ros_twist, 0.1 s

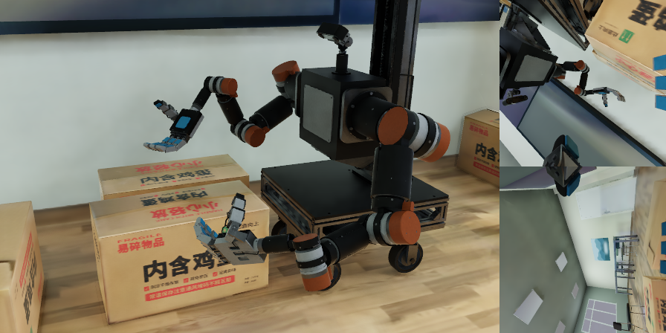R 633 -300 631, 64 33 69, -18 -81 55, 142, tips -101 -33 150, -167 -204 124, -137 -222 122, -108 -240 120. L 540 355 493, -50 -76 42, 25 -59 -76, 142, tips -104 36 147, -155 202 129, -125 219 128, -94 233 128. Camera 938 1619 1111, -32 -88 -34, -94 34 0

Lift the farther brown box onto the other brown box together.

right_twist: {linear: {x: 0.029, y: -0.037, z: -0.109}, angular: {x: 0.65, y: 0.65, z: -0.47}}
right_gripper: {position: 0.142}
right_thumb: {thumb_x: 0.000, thumb_y: 0.000, thumb_z: 0.000}
right_index: {index_x: 0.000, index_y: 0.000, index_z: 0.000}
right_middle: {middle_x: 0.000, middle_y: 0.000, middle_z: 0.000}
right_ring: {ring_x: 0.000, ring_y: 0.000, ring_z: 0.000}
left_twist: {linear: {x: -0.057, y: 0.065, z: -0.212}, angular: {x: 0.16, y: 0.05, z: 0.18}}
left_gripper: {position: 0.144}
left_thumb: {thumb_x: 0.000, thumb_y: 0.000, thumb_z: 0.000}
left_index: {index_x: 0.000, index_y: 0.000, index_z: 0.000}
left_middle: {middle_x: 0.000, middle_y: 0.000, middle_z: 0.000}
left_ring: {ring_x: 0.000, ring_y: 0.000, ring_z: 0.000}
